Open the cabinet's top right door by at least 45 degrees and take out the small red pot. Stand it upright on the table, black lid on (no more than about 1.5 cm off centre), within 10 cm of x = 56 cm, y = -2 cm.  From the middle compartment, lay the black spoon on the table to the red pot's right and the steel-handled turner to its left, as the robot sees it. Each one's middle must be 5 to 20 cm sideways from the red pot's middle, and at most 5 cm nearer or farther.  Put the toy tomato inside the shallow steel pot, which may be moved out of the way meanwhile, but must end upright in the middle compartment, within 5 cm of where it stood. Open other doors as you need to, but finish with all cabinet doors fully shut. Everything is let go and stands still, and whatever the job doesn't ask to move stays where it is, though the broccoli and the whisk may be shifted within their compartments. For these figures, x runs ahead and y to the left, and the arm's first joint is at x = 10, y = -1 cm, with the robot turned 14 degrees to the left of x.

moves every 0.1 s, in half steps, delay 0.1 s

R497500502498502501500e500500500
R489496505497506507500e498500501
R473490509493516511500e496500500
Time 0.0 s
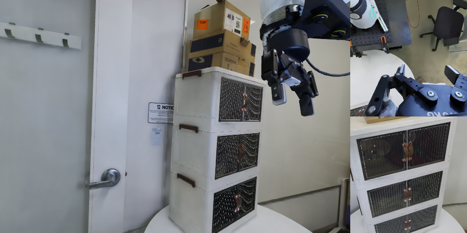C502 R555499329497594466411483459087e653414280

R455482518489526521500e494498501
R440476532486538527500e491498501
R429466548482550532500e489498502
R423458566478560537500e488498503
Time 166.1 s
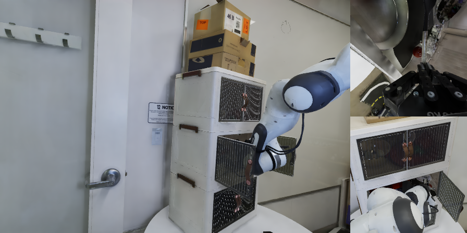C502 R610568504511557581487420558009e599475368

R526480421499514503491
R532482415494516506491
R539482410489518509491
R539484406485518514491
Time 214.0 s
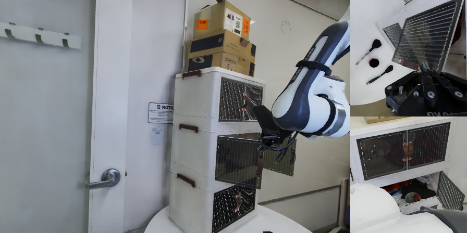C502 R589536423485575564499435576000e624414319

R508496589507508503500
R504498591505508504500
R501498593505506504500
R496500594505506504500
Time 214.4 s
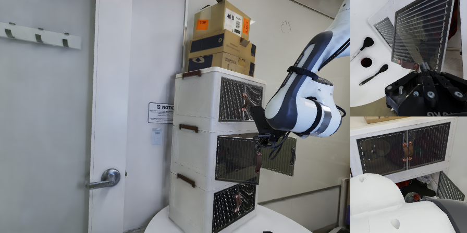C502 R591535433487574567502433574000e622417325

R490500595505504504500
R488500596505504504500
R482500598505502504500
R480500597505502504500
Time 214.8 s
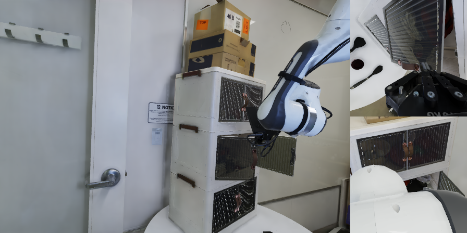C502 R591535444488572568503432573000e620420331

R474500596505502504500
R473500594505502504500
R471498583505500504500
R472498573
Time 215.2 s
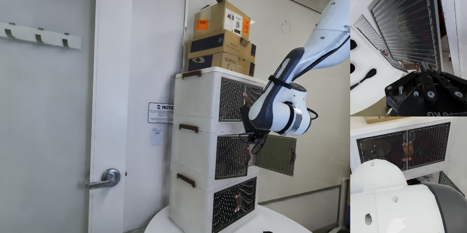C502 R588535455488571569504431572000e618423337

R474498565
R474498561
R479498546
R485498533
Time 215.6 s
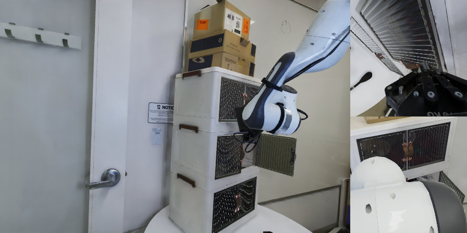C502 R585536462487571569504430572000e616426341

R489498523
R492496517
R497488495
R499484479
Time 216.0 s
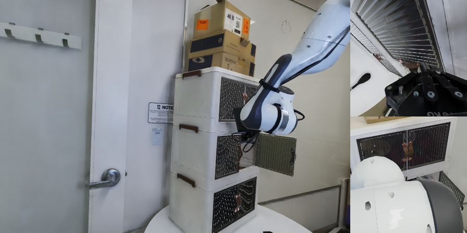C502 R584536464487571570504430572000e615427342

R501482464
R504482465
R508478460
R511476460
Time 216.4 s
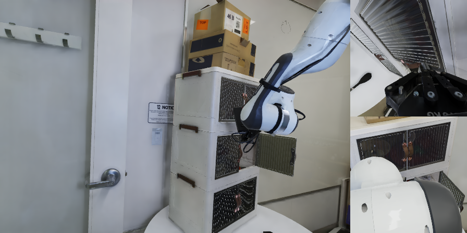C502 R584536462487571569503430572000e614426341

R513476459
R511476460
R510476463
R510478463
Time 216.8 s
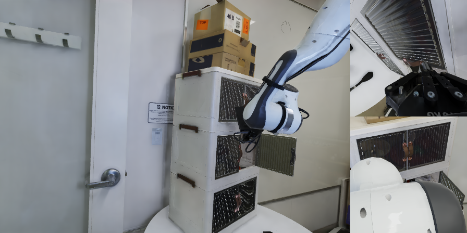C502 R584535458486571569503431572000e615425339

R510478463
R511480468
R509480473
R509482480
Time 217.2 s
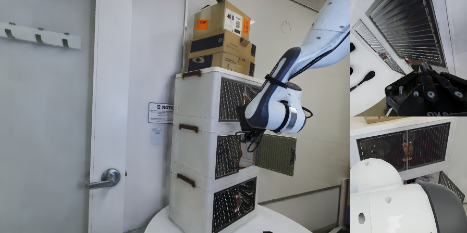C502 R585534455486571569503431572000e616423337

R507482484
R506484487
R506484487
R504486488
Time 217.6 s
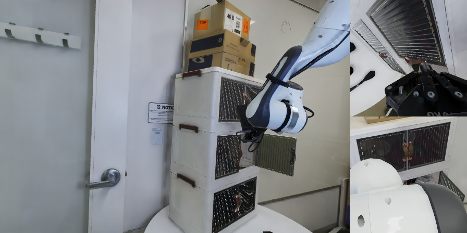C502 R585533454487571569504430572000e617423336

R504490491
R501494495
hold
hold
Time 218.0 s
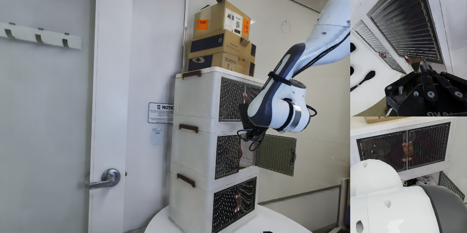C502 R586532453487570570505430571000e617422334

hold
R499502503
R499502503
R499502503
R499502503
R499502503
R499502503
R499502503
R530504503500504500500
R560506503500510500500
R587506501499514498500
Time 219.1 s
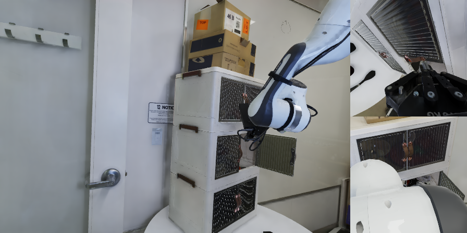C502 R587532453487570570506430571000e618421334

R573506500499512498500
R573502497498512501500
R576500494498514501500
R589498492498516501500
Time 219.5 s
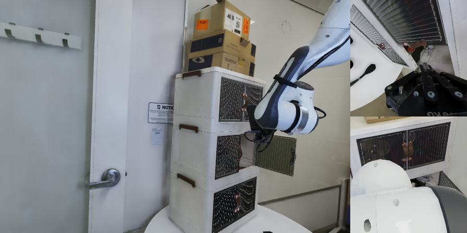C502 R599533454493570571511430571000e619421335

R569496490498510501500
R572496491498512501500
R575496489498512501500
R588496491498514501500
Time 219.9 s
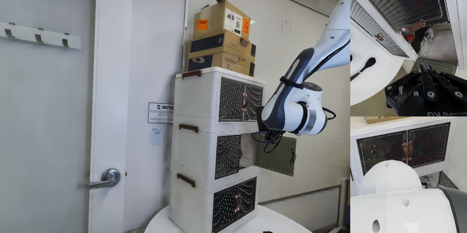C502 R611534454499571571516430570000e622421335

R568496492498510501500
R570496492498512501500
R573496493497512502500
R585498490497514502500
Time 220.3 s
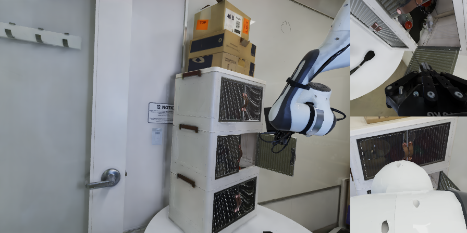C502 R622534453504571570521431569000e624420335

R568498492497510502500
R569498490497512502500
R572498491497512502500
R584500491497514502500
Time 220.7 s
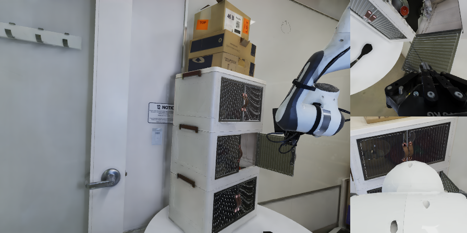C502 R634535453510571569527431567000e626420336

R563500492497510502500
R567500494495510503500
R571502497495510503500
R583504501495514503500
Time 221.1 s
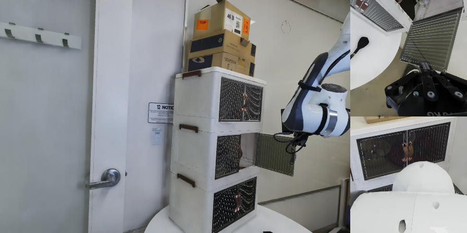C502 R646535453516572568532431565000e629420336

R587502520495514503500
R584502538497512502500
R577502554497510502500
R569504575497508502500
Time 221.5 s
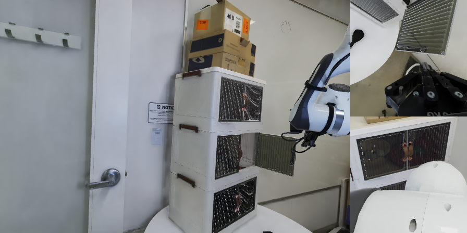C502 R659535453521572566538432563000e631421337

R561508589498506501500
R548510586498504501500
R511514587497498499500
R475516590497492499500
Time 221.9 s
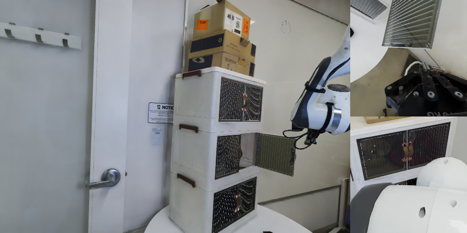C502 R667534462523573565541432561000e632423342

R450514594497488499500
R442512559497488499500
R444512523497488499500
R450512491497490499500
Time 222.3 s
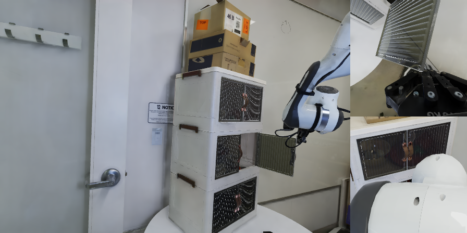C502 R661534471520573566538432563000e630427347

R449506475497490499500
R448504464498490501500
R447500455498490501500
R446496451498488501500
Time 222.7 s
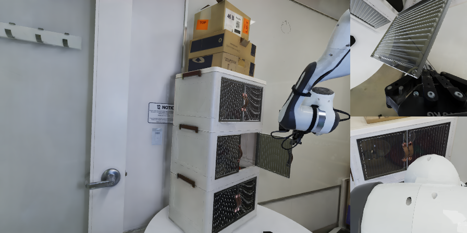C502 R654536470518573566536433565000e628426346

R443494448500488500500
R440492452501486502500
R437494454501486502500
R434494458500486500500
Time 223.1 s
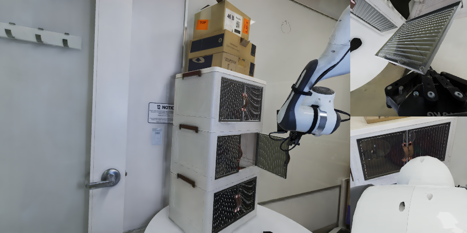C502 R647536464515573567533432566000e626424343

R434492461500486500500
R431492467500486500500
R433492471500486500500
R434492477500486500500
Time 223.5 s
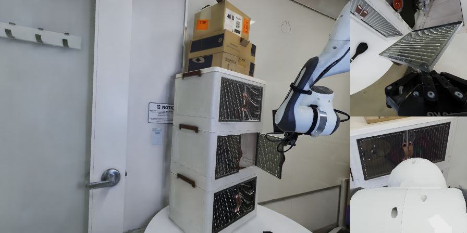C502 R637536460511572568529432567000e625423340

R433494482501486502500
R432494488501486502500
R429494492500486500500
R428494497500486500500
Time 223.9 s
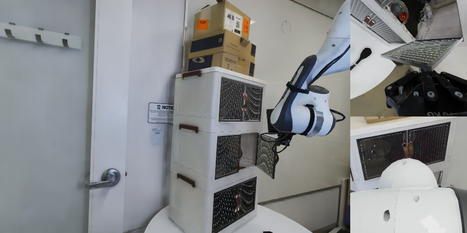C502 R627536459507572569525432569000e623423339

R426494505502486499500
R427492514502486499500
R429492522502486499500
R430496531503486498500
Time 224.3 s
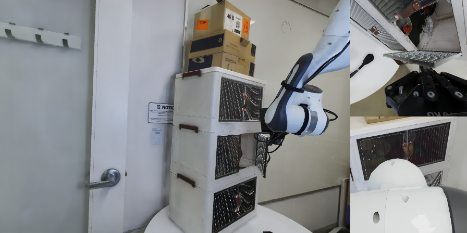C502 R617535458502571570521431570000e621423338

R429502537502488499500
R429506546501488497500
R430508550501488497500
R432510553501488497500
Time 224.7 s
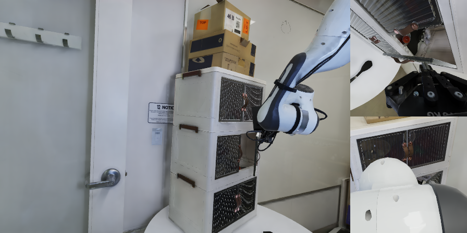C502 R607534461498570571518430569000e618424339

R436510556500490496500
R446512554498492497500
R454510551498492497500
R465510550500492496500
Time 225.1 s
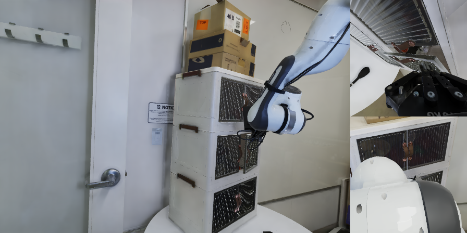C502 R598534467495569572516429569000e614427341

R471510548500494496500
R481510538498494497500
R486510527497496495500
R493510519497496495500
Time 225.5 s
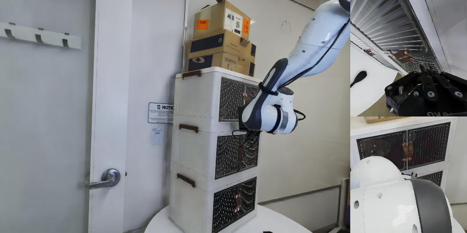C502 R594534471494569572515429569000e611429343

R493508516498496497500
R494500487498496497500
R497492457498496497500
R498488443
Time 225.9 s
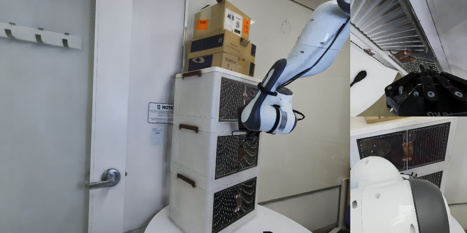C502 R594535471495569572515429569000e611429343

R504476418498496497536
R509468408499496498536
R513464406499496498533
R512470424497496499523
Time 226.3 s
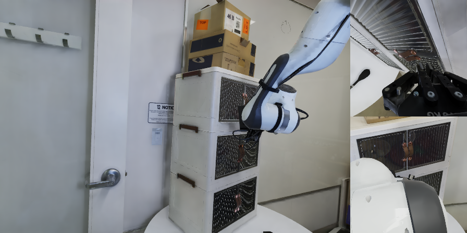C502 R593533464495569572514429569016e611426338

R513472433497496499540
R514472442499496498540
R513476445499498498540
R509476450499498498540
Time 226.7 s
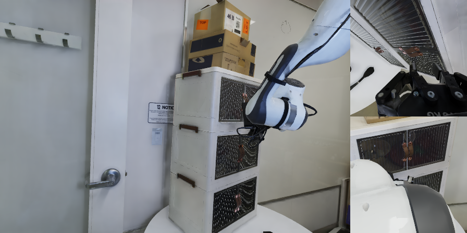C502 R594530456495569572514429569046e613422332

R508480455499496498536
R507480461499496498526
R509482464499496498516
R510482466501496497507
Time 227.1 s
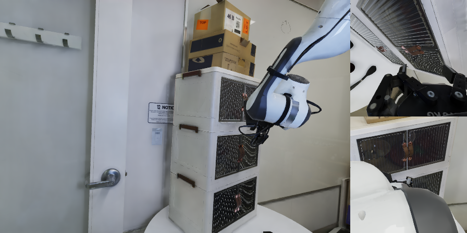C502 R594528452495570572514430570083e614420329

R508482467
R508484471
R507486477
R507488481
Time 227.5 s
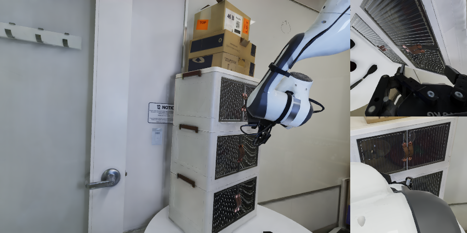C502 R594527449495570572514430570087e615419327

R508490486
R508490486
R508490486
R504490488
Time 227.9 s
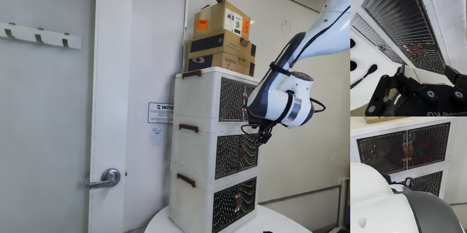C502 R595526449495570572513429570087e616419326

R504492491
R501494495
hold
hold
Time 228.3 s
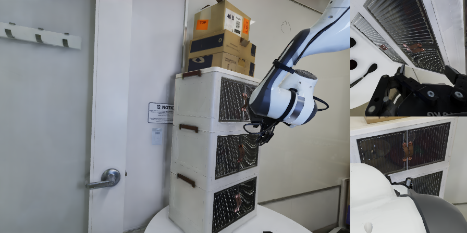C502 R595525447494570572512429570087e617418325

R499502503
R499504503
R499504503
R499504503
R499502503
R499502503
R499502503
R499502503
R488528515
R475552527500498500500
R467568534
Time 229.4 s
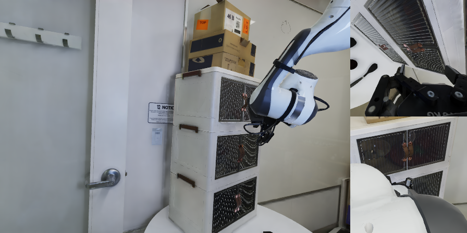C502 R594526447494570571511429570087e617418326

R463582544501498502500
R460588550501498502500
R459584551501496502500
R459570556
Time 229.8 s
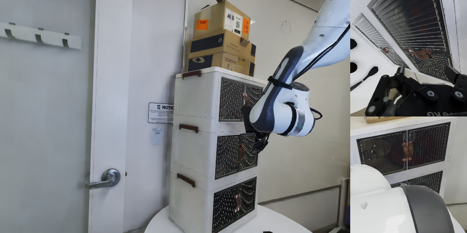C502 R590536450493570571508430571087e612423333

R456556558
R457536559
R457522559501500506500
R469514545501500506500
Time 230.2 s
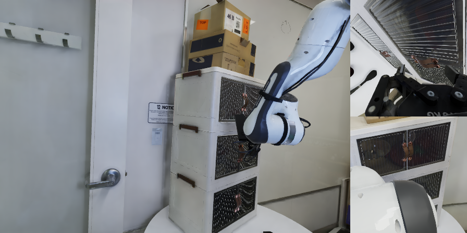C502 R585543456493570571507429570087e607429340

R478512530499500505500
R485514518497502507500
R489512513496502505500
R492500484496500505500
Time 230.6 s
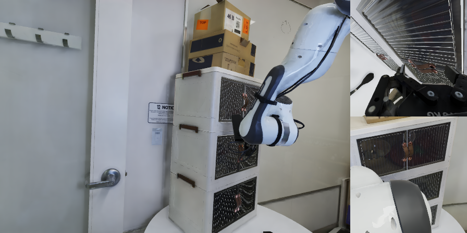C502 R583543459492569572507428569087e605431342

R497488457496500505500
R496488455496500505500
R501478436
R505472427
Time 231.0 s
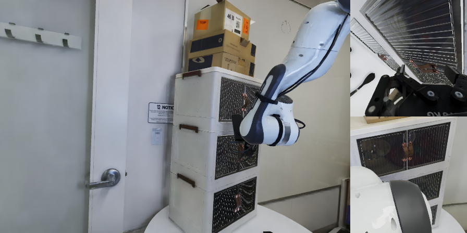C502 R583543457492569572507429570087e606430340

R509468422
R510474435
R514476442
R516478450
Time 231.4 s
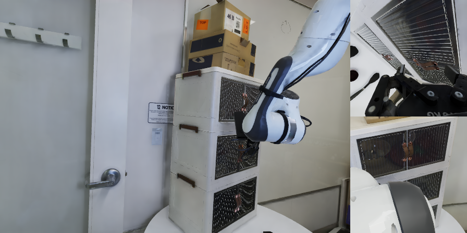C502 R582540450491570571509429570087e607426336

R518478454
R515480456
R513480459
R512482462
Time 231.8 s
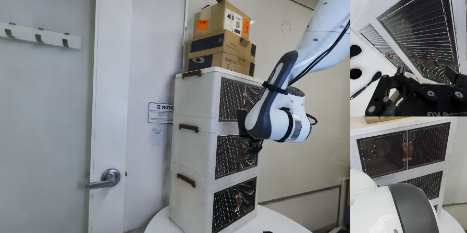C502 R583538445491570571510430570087e609424333

R513482464
R513482464e511482468
R512484469e509484469
R509488473
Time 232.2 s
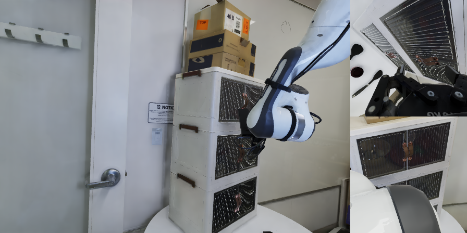C502 R584537443491570571509429570087e609423330

R505492478
R506494482
R505494485
R505494485
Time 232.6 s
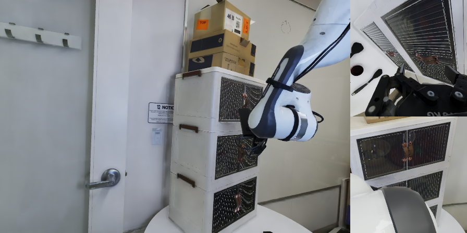C502 R584537441492570571508429570087e609422328

R503494486
R501494490
R499496494
hold
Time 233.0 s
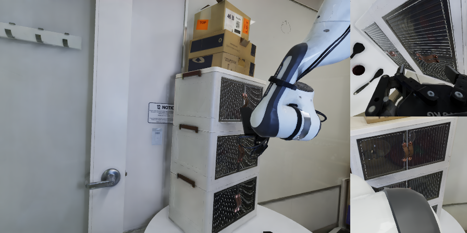C502 R585536440491570571509429570087e610421327

hold
hold
R499502503
R500502504
